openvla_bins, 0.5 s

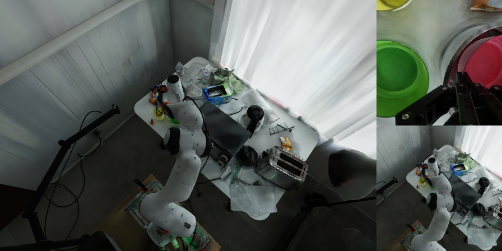R -88 -163 1432, 0 31 95, 1 -95 31, 4. Camera 1268, 0 -45 -89

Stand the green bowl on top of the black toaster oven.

128 128 128 128 127 127 26
